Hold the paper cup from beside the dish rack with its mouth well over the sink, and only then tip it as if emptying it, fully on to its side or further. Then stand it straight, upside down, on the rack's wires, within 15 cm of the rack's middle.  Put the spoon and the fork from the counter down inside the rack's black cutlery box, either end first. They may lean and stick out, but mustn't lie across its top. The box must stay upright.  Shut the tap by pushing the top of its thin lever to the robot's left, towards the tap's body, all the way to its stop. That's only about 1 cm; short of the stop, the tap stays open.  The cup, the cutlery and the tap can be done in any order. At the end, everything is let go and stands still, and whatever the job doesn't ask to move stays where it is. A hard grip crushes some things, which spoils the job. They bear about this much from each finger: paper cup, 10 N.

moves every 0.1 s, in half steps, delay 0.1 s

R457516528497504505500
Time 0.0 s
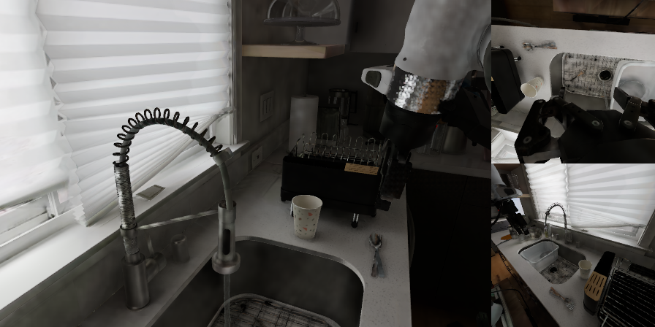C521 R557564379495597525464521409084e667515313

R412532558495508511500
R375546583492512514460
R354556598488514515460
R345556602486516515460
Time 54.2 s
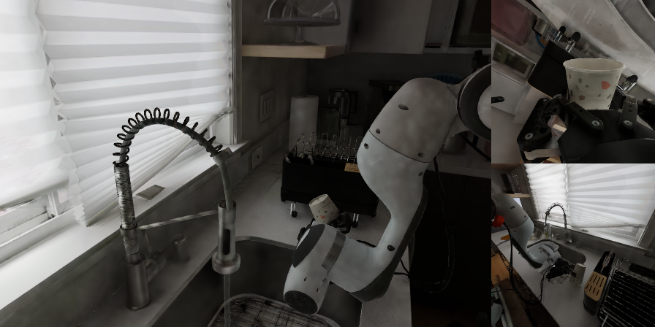C521 R560619459539496592417543536075e589519367

R500502500544500592500
R500502500530500566500
R502504499519502538500
R503514497508502517500
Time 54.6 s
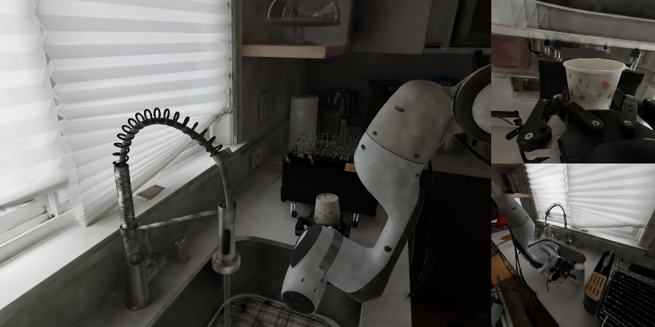C521 R559619460539495592408504539075e588520367

R503522495504502507500
R503530495
R502532494
R501530496
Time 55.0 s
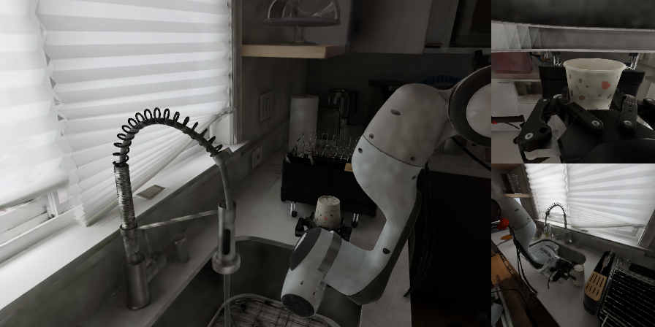C521 R560622459540495592408501540076e587522369

R499526498
R499516498
R499510498
R499504498
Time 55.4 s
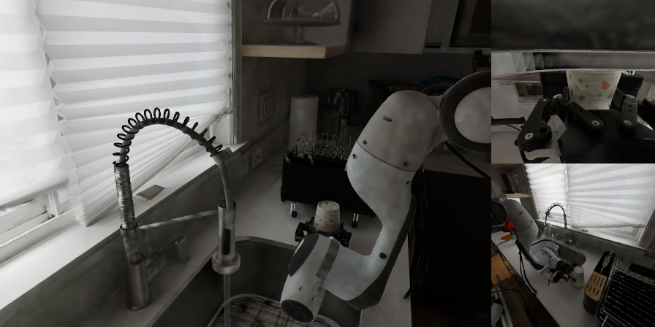C521 R560625459540495592408501540076e586524370

hold
hold
R501500496
R501502496
R503502497
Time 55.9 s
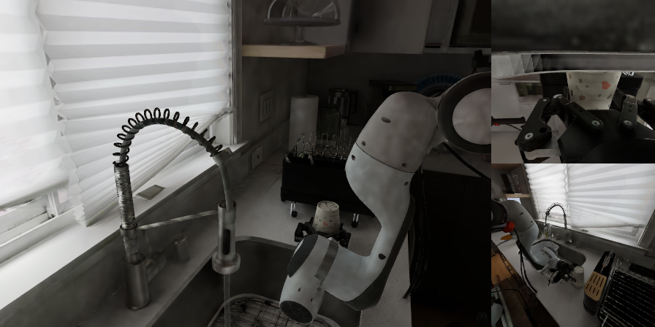C521 R559625459540495592408500540076e585524370

hold
hold
hold
hold
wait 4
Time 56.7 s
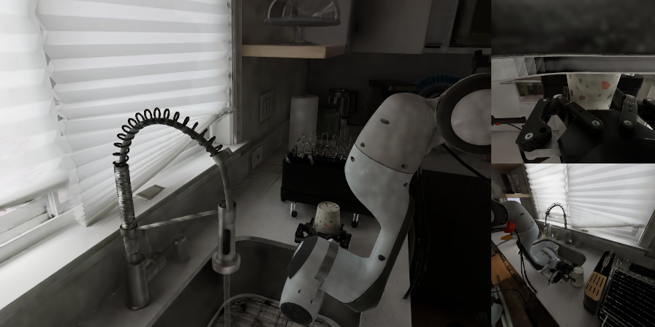C521 R560625459540494591409500540076e585524370

hold
R498498499499500502509
R498498499499500502509
R500498500499500502506
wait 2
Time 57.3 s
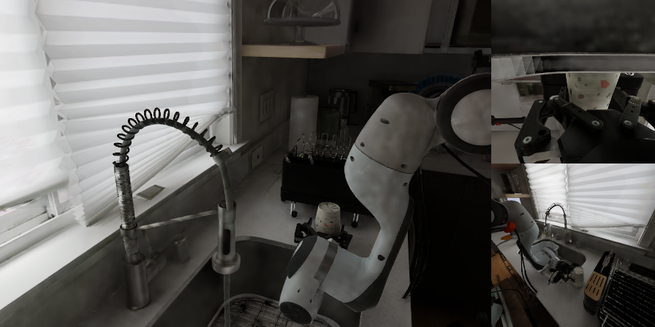C521 R559625459541494591409499541084e586523369

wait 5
R499488498475500510500
R498476493449500520500
R498456491430498529500
R501434488421496533500
R506434485419494532500
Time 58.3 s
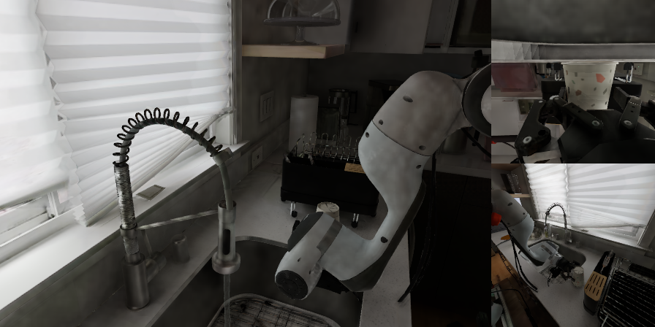C521 R558624459541526587410498543084e596515363

R508448484419492532500
R510468484420492531500
R509484488422492531500
R508494492422492531500
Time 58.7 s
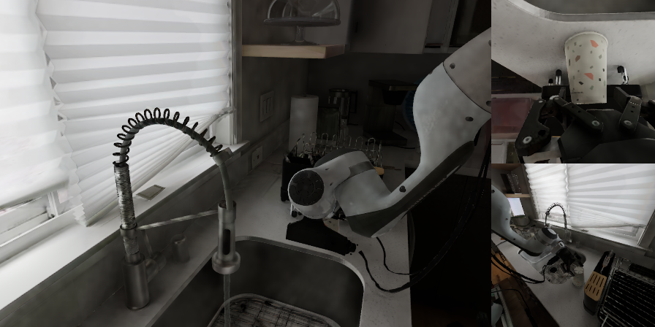C521 R558617457531567567410498544084e611506351

R505498495421490533500
R502496501421490533500
R498494506421490533500
R494494507421490533500
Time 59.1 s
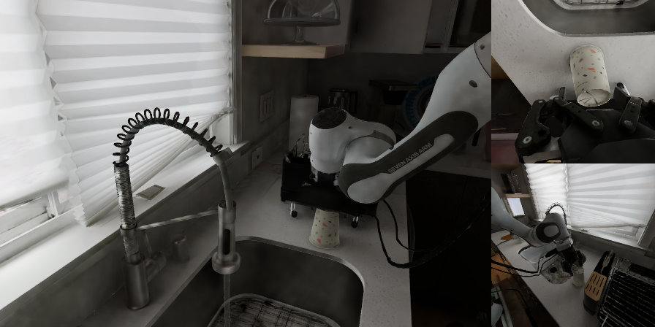C521 R558615454514593534410498544084e616504349

R497498505419490532500
R494506509443490520500
R493516513464490509500
R493522511482490499500
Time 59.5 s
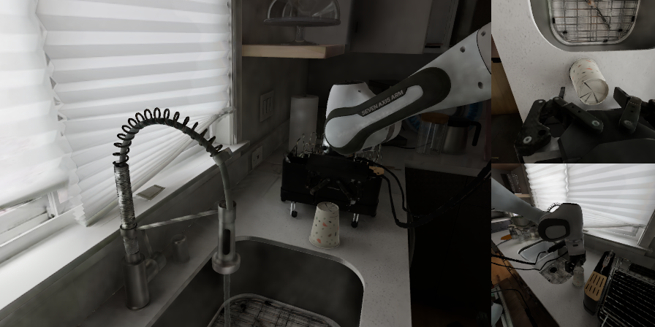C521 R559612455498600505410496544084e616505353

R493522502488492497500
R498518501491494496500
R498514499491494496500
R499510502493496496500
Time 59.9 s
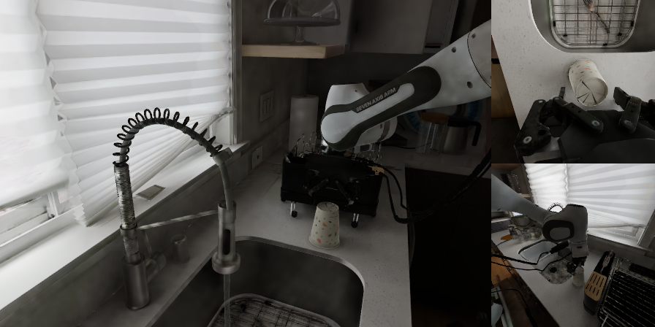C521 R558614455499600502409499542084e614506356

R499508504
R501506504
R503502503
R504500501
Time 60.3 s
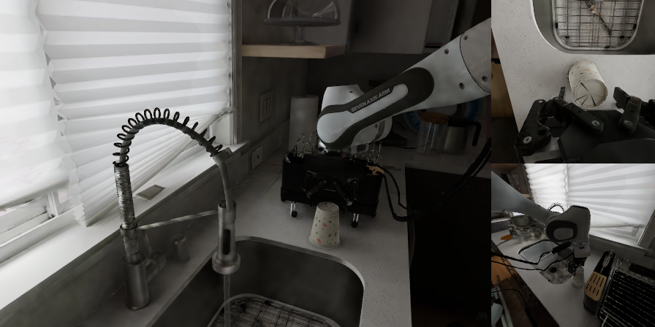C521 R557615455500600499409500540084e613507358

R504498499
R502496499
R502498499
R502498499
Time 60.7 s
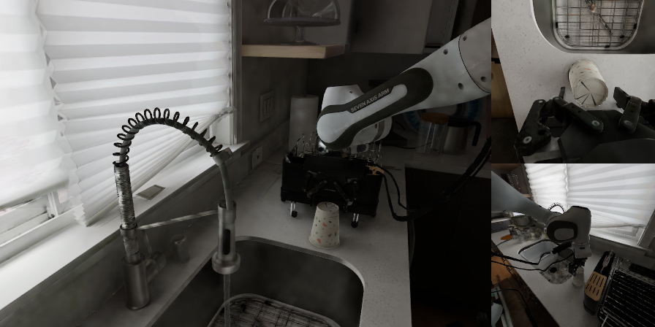C521 R558615456500600499409500541084e613507358

R502498499
R502498499
R503498497
R501498496
R501498496
R501498496
R501498496502500501483
R501498496502500501483
R501500496500500500486
R502502494500500500495
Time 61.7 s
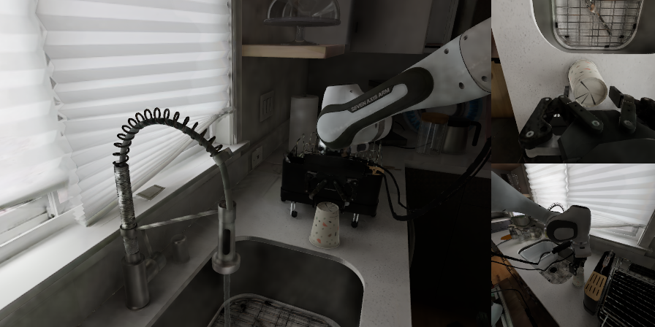C521 R557615456500600500409500540066e614507358

R501504496
R501502496
hold
hold
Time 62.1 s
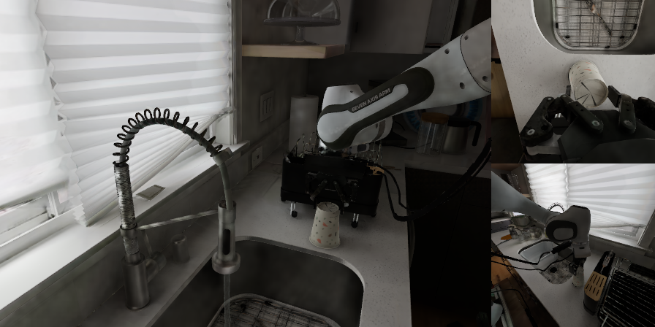C521 R558615455500600499409500540066e614507358

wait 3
R499510502
R499518502
R499524502
R497528503
R497526505
R494526509
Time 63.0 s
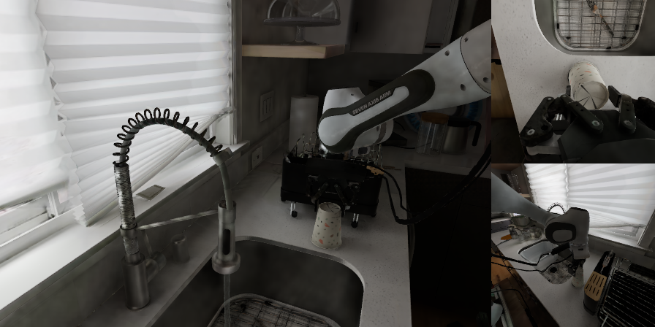C521 R559617454500600499409501540066e614507358

R493524511
R493524511
R493526513
R493526513
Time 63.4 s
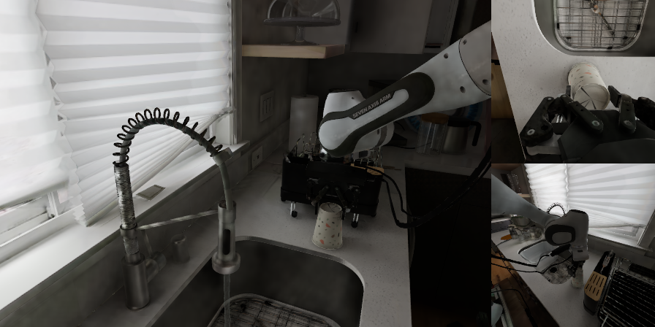C521 R559619453500600499409501540066e614507358

R493522513
R493520513
R493520513
R493518513
R493518511
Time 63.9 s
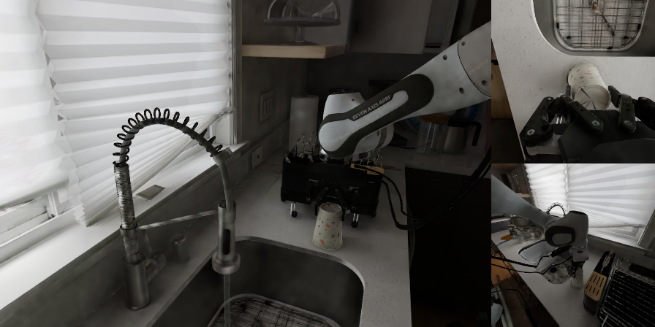C521 R559620454500600500409500541066e613507358

R493518511
R494516509
R494516509
R494516507
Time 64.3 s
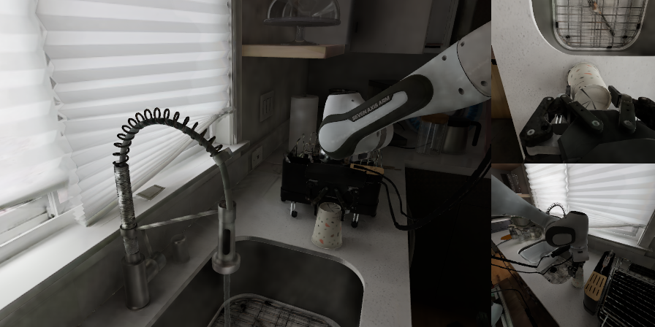C521 R558620454500600500409500541066e613507358

R494516507
R494516507
R494516507
R494516507
R494516507
R494516507
R494516507
R494516507
R494514507
R494496507
R494476507
R497430503
R500384500
R505340495
R510310486
